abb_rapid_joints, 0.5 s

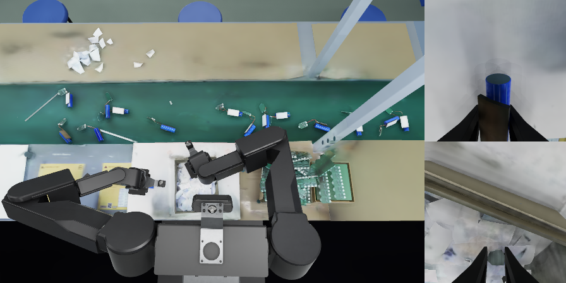R joints -62 2 103 -112 -70 -85 78, 269 55 78, 3 1 -100, 49 -87 1, 17. L joints 51 -70 -95 121 36 -29 -58, 206 291 39, 2 0 -100, -100 7 -2, 28. Camera 53 -1 1164, 30 1 -95, 3 -100 0
T_ROB_R: MoveAbsJ [-61.8,2.3,102.8,-112.0,-69.8,-84.7,77.6], vmax, fine, tool0;
T_ROB_R: g_MoveTo 17.0;
T_ROB_L: MoveAbsJ [50.8,-70.0,-95.4,121.4,35.8,-28.7,-58.0], vmax, fine, tool0;
T_ROB_L: g_MoveTo 27.8;

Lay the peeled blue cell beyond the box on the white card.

T_ROB_R: MoveAbsJ [-61.1,1.3,103.2,-111.5,-70.4,-84.8,77.8], vmax, fine, tool0;
T_ROB_R: g_MoveTo 33.6;
T_ROB_L: MoveAbsJ [49.7,-69.2,-96.2,120.6,35.5,-28.7,-58.1], vmax, fine, tool0;
T_ROB_L: g_MoveTo 46.1;
